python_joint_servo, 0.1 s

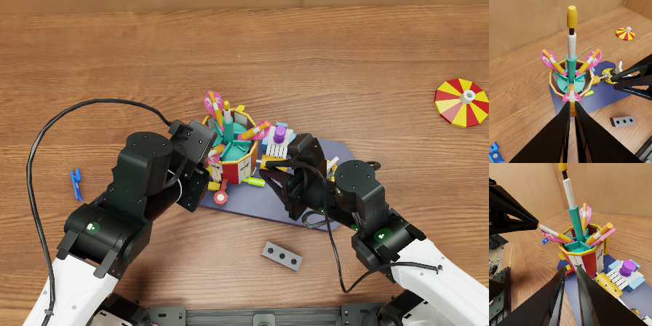R joints 33 64 25 16 -22 9, 260 -9 186, 52 78 -35, 73 -62 -29, 17. L joints -25 56 51 -37 6 6, 267 107 231, 62 -40 -67, -55 -84 -1, 8. Camera 30 36 886, 33 -1 -94, -2 -100 0
right.servo_j([0.570, 1.110, 0.444, 0.280, -0.381, 0.162])
right.gripper.move(0.017)
left.servo_j([-0.441, 0.975, 0.885, -0.645, 0.097, 0.103])
left.gripper.move(0.008)

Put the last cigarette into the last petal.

left.servo_j([-0.441, 0.989, 0.872, -0.621, 0.096, 0.110])
left.gripper.move(0.000)
